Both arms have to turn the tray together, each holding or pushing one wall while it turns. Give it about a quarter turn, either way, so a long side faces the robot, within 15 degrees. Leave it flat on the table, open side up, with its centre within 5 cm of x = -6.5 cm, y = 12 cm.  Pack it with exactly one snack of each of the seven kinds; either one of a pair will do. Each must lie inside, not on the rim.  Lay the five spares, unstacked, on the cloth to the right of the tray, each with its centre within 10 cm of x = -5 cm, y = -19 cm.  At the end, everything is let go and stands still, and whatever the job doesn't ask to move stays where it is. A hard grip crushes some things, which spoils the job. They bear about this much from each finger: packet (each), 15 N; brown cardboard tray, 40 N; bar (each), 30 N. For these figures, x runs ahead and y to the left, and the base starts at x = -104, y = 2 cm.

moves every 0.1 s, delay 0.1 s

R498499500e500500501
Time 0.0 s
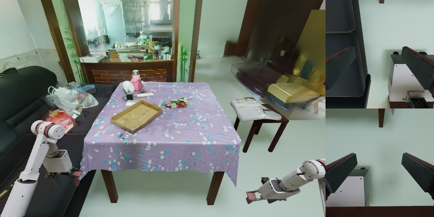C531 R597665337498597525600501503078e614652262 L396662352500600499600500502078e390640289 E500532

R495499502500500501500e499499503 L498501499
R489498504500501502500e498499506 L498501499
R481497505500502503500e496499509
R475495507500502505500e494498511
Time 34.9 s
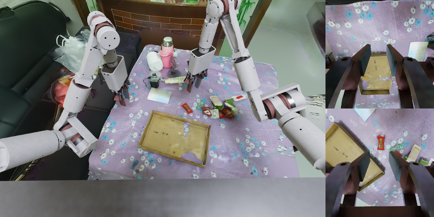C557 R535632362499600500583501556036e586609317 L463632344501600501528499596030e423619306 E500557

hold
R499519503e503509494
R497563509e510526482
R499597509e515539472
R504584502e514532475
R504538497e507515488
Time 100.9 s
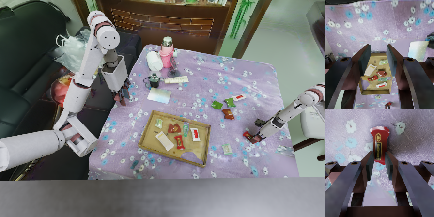C557 R612676319499600499574501568030e662622255 L463632344501600501528499596030e423619306 E500557

R499486500501500499527
R499474501501500499509
R493469512501498500500
R487469522500496500500
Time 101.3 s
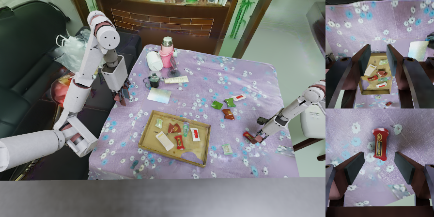C557 R611669320500600499573500568056e661622259 L463632344501600501528499596030e423619306 E500557

R481471529501496500500
R479474532501496501500
R479476532500495501500
R479476532500496500500
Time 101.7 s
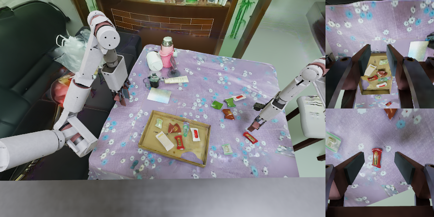C557 R604657331500600500569500572056e654621275 L463632344501600501528499596030e423619306 E500557

R487485519
R495494506
hold
hold
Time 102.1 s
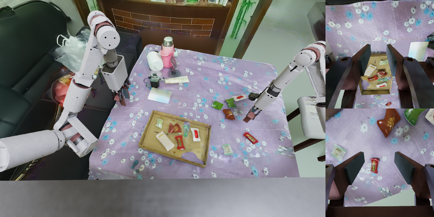C557 R599652338500600500567500574056e648619285 L463632344501600501528499596030e423619306 E500557

hold
R495502508e496500504
R483509529500500502500e482502516
R468516552500499503500e466502530
R459521563e455499539
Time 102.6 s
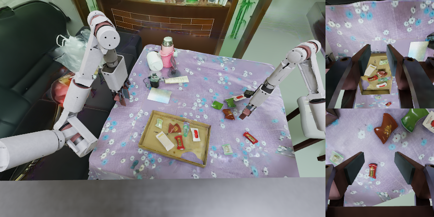C557 R595655346499600500567501574056e644619289 L463632344501600501529499596030e423619306 E500557

R457523561500498500500e452496539
R463520549500498499500e457494533
R476512530499498498500e471494521
R490504512e487497509
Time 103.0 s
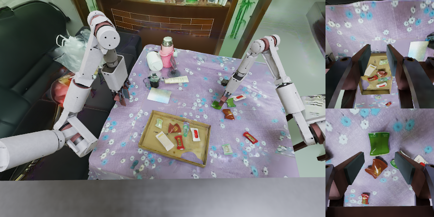C557 R579665369499600499565501576056e627618302 L463632344501600501528499596030e423619306 E500557

R498500502
R499499500
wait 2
R500512500e500505495
R499537500500498500500e498514487
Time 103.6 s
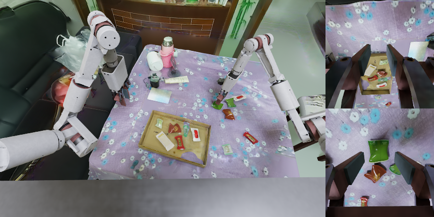C557 R578666370500600500565500576056e624618304 L463632344501600501528499596030e423619306 E500557

R499542498e497516485
R499523497e499508492
R499505499
hold
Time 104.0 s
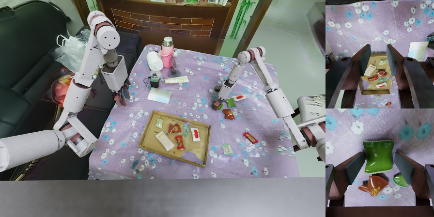C557 R578678370500600499563501577056e623622300 L463632344501600501528499596030e423619306 E500557

hold
hold
R500500500500500500495
R500499500500500500495
R500499500500500500495
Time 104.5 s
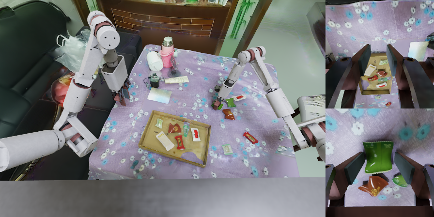C557 R578678370500600499563501577053e623622300 L463632344501600501528499596030e423619306 E500557

R500500500500500500495
R500500500500500500495
R500500500500500500495
R500500500500500500495
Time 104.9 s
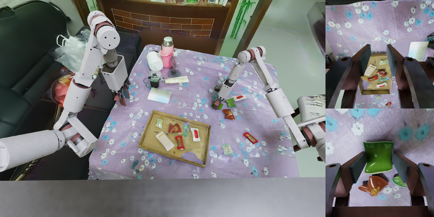C557 R578678370500600499563501577048e623622300 L463632344501600501528499596030e423619306 E500557

R500500500500500500495
R500500500500500500495
R500499500500500500495
R500499500500500500495
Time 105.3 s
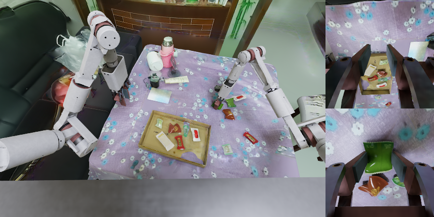C557 R578678370500600499563501577044e623622300 L463632344501600501528499596030e423619306 E500557

R500500500500500500495
R500488500501500500506
R500475499
R492465489500504500500
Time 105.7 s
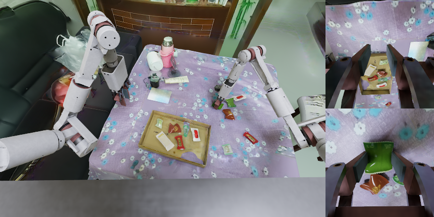C557 R578673369500600499563500577043e623621301 L463632344501600501528499596030e423619306 E500557

R485461478500508500500
R479465470501509501500
R476470465501509501500
R475472462500509500500e478511496
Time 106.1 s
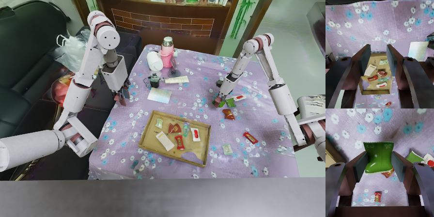C557 R571658357500600500574500567043e619621302 L463632344501600501528499596030e423619306 E500557

R475471463500509500500e473510498
R473471463501509501500
R474471463501509501500
R474471463500509501500
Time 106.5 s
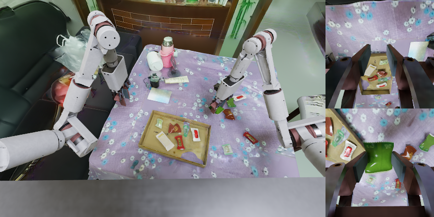C557 R562647343500600500582500557043e610625302 L463632344501600501528499596030e423619306 E500557

R474471463500509501500
R473471463501509500500
R484484479501505500500e479498504 Le500499501
R483483479500504501500
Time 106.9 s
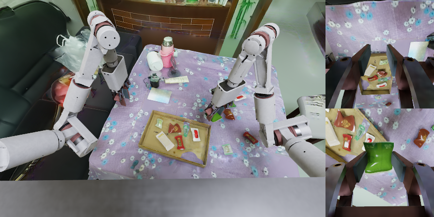C557 R553636328500600500589500546043e597625303 L463632344501600501528499596030e423619306 E500557

R490487484500504500500e486496505 Le501499501
R493495495e500495505 Le501499500
Re509495505 Le501499501
Re509495504 Le500499501
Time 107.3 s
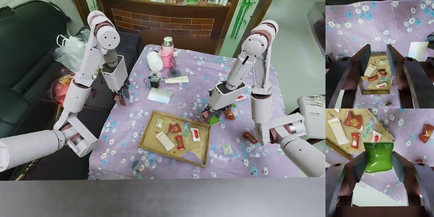C557 R549633323499600500590501543043e593624304 L463632344501600501528499596030e423619306 E500557

Re509495505 Le501499501
Re509495505 Le501499501
Re511494505 Le501499501
Re512493506 Le501499501
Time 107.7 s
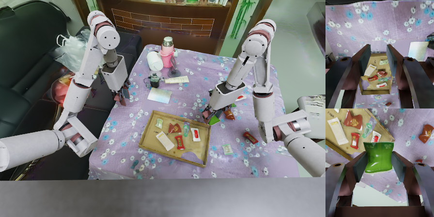C557 R549633323499600500590501543043e595623306 L463632344501600501528499596030e423619306 E500557

R491487484500504500500
R490487484500504500500
R493495494
R500500500
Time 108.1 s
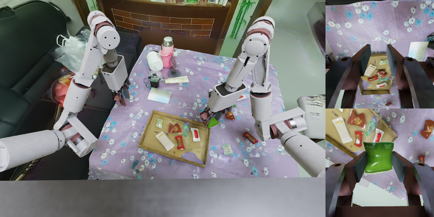C557 R547630319500600500592500540043e593622306 L463632344501600501528499596030e423619306 E500557

hold
R495514498499502500500e506507493
R486548491498505501500e511527471
R481584480498508501500e517548444
R483601468498507499500e520553428
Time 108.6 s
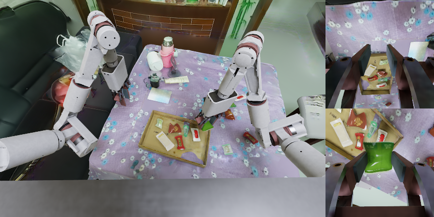C557 R541648317498600500595502532043e596630296 L463632344501600501528499596030e423619306 E500557

R488592462499504498500e519543429
R493561467e514526449
R498526482e508510478
R499506495
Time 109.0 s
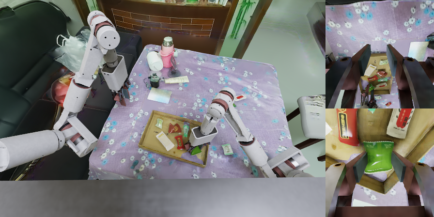C557 R538674305500600499596500529043e601644275 L463632344501600501528499596030e423619306 E500557

hold
hold
hold
R499499499500501501515
R500498499500501501515
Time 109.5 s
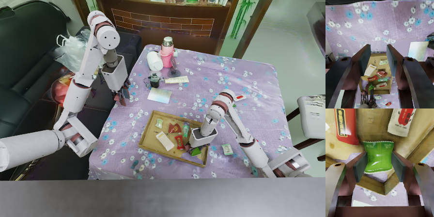C557 R538674306500600499596500529044e601644275 L463632344501600501528499596030e423619306 E500557

R500486500500500501511
R500474500
R504463506
R508456510500501501500
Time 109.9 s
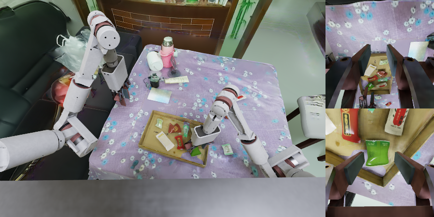C557 R540665306500600499596501528056e599642279 L463632344501600501528499596030e423619306 E500557

R517462520
R525469528501502500500
R531472531
R531473531501502500500
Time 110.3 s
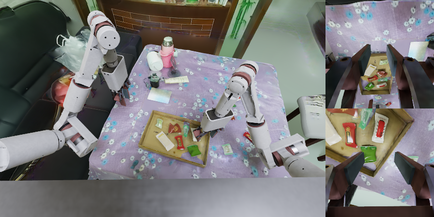C557 R547652314499600499596501527056e599636289 L463632344501600501528499596030e423619306 E500557

R518484518
R505495506
hold
hold
